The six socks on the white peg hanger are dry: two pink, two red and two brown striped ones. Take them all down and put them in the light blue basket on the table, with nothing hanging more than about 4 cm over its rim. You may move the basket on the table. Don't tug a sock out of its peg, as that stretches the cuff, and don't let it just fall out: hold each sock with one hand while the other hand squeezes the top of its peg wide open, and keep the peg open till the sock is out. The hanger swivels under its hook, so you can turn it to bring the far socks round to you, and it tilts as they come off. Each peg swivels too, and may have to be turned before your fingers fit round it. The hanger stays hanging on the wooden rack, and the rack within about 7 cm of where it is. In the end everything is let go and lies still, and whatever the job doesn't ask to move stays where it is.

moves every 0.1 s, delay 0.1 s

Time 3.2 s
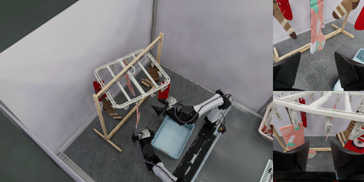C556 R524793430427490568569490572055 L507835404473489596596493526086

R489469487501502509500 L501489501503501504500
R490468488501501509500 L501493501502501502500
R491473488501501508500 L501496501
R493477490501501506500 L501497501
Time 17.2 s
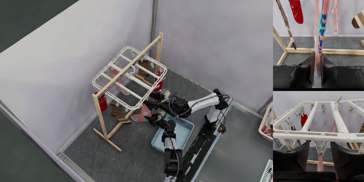C556 R510786435418479553554502584055 L518836429419483556558497582011

R500503500
R499503500
R499502501
R500501500
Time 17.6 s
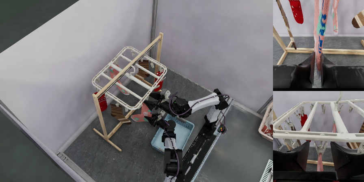C556 R510787435418479553554502584055 L518836429419484556558498582011

hold
R500500500500500500460
R500501501500501500460
R500501501500501500460
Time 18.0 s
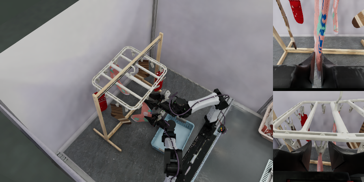C556 R510787435418479553553502585031 L518836429419484556557498582011

R500501501499501500480
R500501501499501500481
R500501501499501500482 L500498500
R500501501500501500482
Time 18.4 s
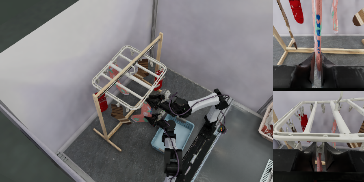C556 R510787435418479553553502585019 L518837429419484556557498582011

hold
hold
hold
hold
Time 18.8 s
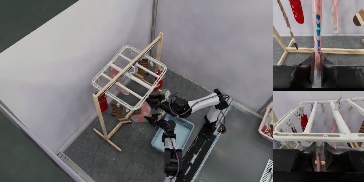C556 R510787435418479553554502584019 L518837429419484556557498582011

hold
hold
hold
hold
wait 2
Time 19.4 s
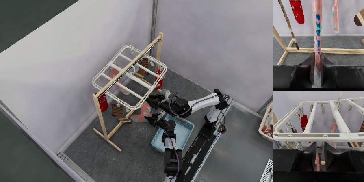C556 R510787436418479553554502584019 L518837429419484556557498582011

hold
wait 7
R501493497
R504486494
R507479492 L502500499
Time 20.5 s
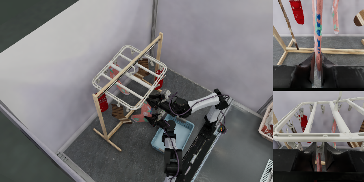C556 R510787436418479553554503584019 L518837429419484556557498582011

R510472490500499499490 L504500497499500499490
R515471494500494499490 L515499489496500497490
R519474501500489500490 L527499480492500495490
R523479509500485500490 L536492473489500494490
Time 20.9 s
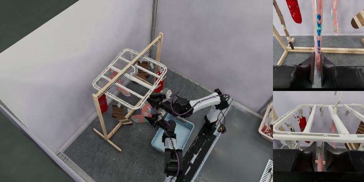C556 R512783434417480553553501584019 L520837428419486557558499582011

R526480512499481502490 L537485469489499493490
R525485514499479502490 L533485468487498493490
R516492507499483501490 L519492476488496495490
R512498504499482499490 L519488478487496495490
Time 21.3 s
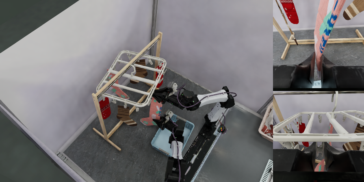C556 R519778439412478542543502590019 L533832422421495561561501579011

R510502502499480498490 L520486476486496494490
R512504505499477498490 L526480471485497493490
R517500510498475499490 L532480465483498492490
R520495512498473501490 L530487459480497491490
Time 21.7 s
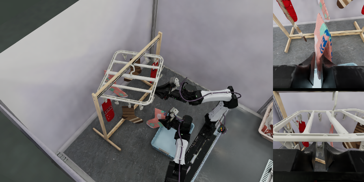C556 R521780444406480529530501595019 L542827419422507562562504578011

R517493506498475501490 L521497459479496494490
R515496505498472500506 L521515460476497494490
R514498505498469499500 L522532461472498493490
R512500507498469498514 L516547465475499495490
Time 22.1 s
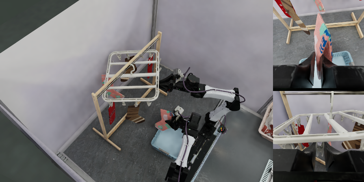C556 R525778452403479512512502599019 L551822414424522561564505577011

R512500506497470499506 L507553471479499496490
R508498499498470499500 L502552477485499498490
R506494497498468501495 L503552485487500498490
R507490502499468501500 L506549492489500498490
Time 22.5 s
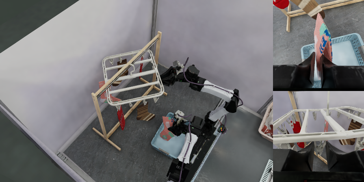C556 R528781460402482493492505600027 L555837408426538556565516575011

R509483502500473503500 L507539498493501497490
R509479503501473504500 L513536509491502498490
R509477502502473505500 L518533517489504498490
R509478501502475505500 L518531518488505499490
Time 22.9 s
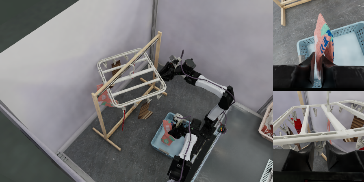C556 R528783466406482473471509595027 L557849408429545554566519572011

R508480504502478504500 L520526523488506500490
R507482504502480503500 L520518526489507501490
R508481503503483502500 L519513527490507501490
R506482505503486502500 L518520525488508502490
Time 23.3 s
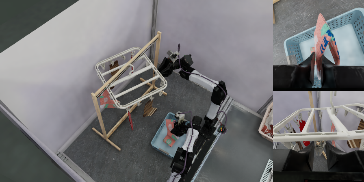C556 R527782471413479455453508588027 L563859416433553552571525566011

R504484506502489501500 L516526521486508503490
R505484502501492501500 L511518515489506503490
R502486505500494501500 L510520515489506503490
R500487507500496500500 L509520513489507503490
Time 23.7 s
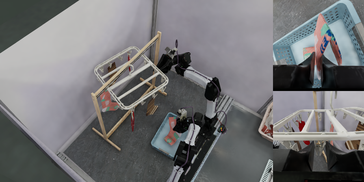C556 R527780474418479446444506583027 L568868424436558550575531559011

R499487510500497500500 L508516512490506503514
R497489512 L506515508491505503505
R498491507 L503505502493503503520
R500491504 L502496499496502503512
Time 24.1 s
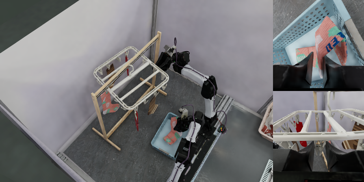C556 R526780477420479444442504581027 L572874428439562549578535553020

R501491501 L504485494497501503518
R502490499 L507478489496501503508
R502490500 L511467485497500504506
R502490500 L514459482498499504500
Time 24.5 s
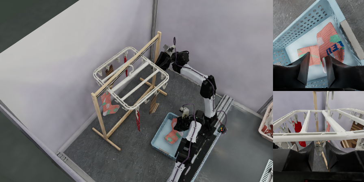C556 R525780478420479444442504581027 L574871429440563550579534551038

R502490500 L508467481498498504500
R502492500 L500464482501495506500
R501495500 L492462484504493508500
L490460488506493508500
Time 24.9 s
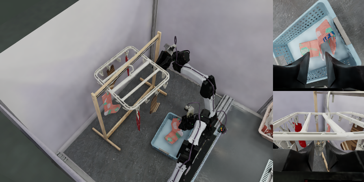C556 R526778478420478443442503581027 L579862427441562551579532552039

L483457494513492510540
L475457496517492513540
L466455499523492515535
L461451502528493515509
